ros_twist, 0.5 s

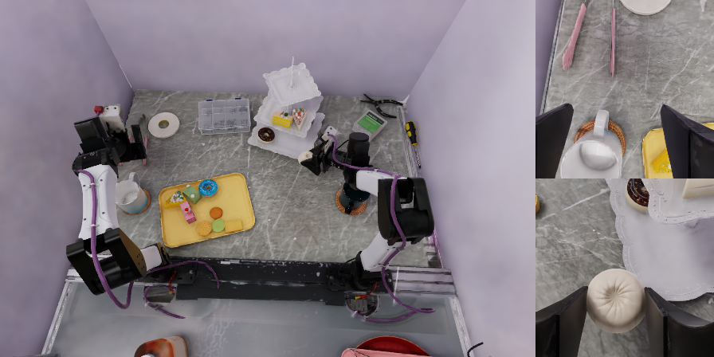R 386 -140 93, 47 83 -31, 86 -50 -3, 53. L 326 423 193, 76 13 -64, 17 -99 0, 82. Camera -161 -13 972, 46 1 -89, 4 -100 1

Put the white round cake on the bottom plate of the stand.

right_twist: {linear: {x: 0.109, y: -0.092, z: -0.008}, angular: {x: 0.16, y: -0.07, z: 0.01}}
right_gripper: {position: 0.042}
left_twist: {linear: {x: 0.000, y: 0.000, z: 0.000}, angular: {x: 0.00, y: 0.00, z: 0.00}}
left_gripper: {position: 0.082}
